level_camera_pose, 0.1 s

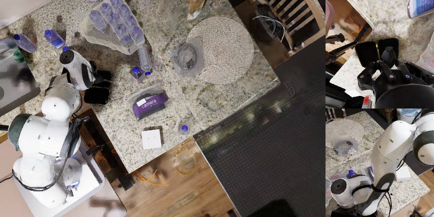R -368 1470 322, 11 99 -5, 24 2 97, 43. Camera 1570, 0 99 11, 100 0 0
R408868331511599495524502597043

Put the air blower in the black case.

R406877335512599497524500597002
